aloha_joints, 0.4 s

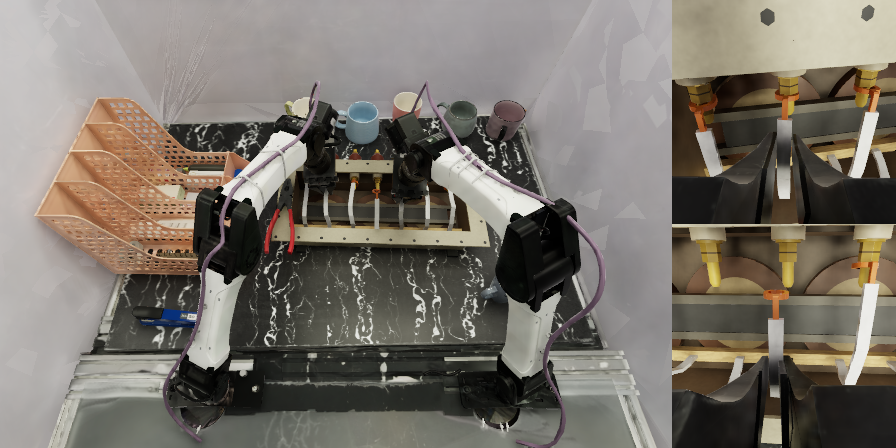R joints 27 116 101 -52 10 30, 411 -106 118, 44 3 -90, -6 -100 -6, 10. L joints -24 132 123 -59 1 -23, 454 74 97, 34 -18 -93, -6 -98 17, 10. Camera -94 31 847, 51 2 -86, 1 -100 -2
[-0.426, 2.309, 2.144, -1.025, 0.019, -0.404, 0.11, 0.466, 2.017, 1.761, -0.900, 0.174, 0.518, 0.11]

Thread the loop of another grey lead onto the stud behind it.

[-0.429, 2.310, 2.146, -0.998, -0.005, -0.407, 0.00, 0.462, 2.064, 1.812, -1.010, 0.148, 0.504, 0.00]
